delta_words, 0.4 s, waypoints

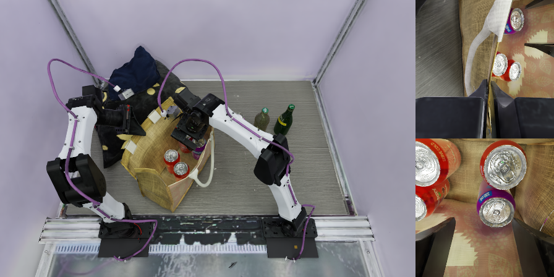R -55 813 475, -34 93 16, 42 0 91, 78. L -245 761 480, 75 60 27, 66 -63 -41, 4. Camera 971, 0 86 51, 100 0 0

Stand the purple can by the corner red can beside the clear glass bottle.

R right 11 down 50 away 16 tipleft 1 open 1 L right 0 close 4
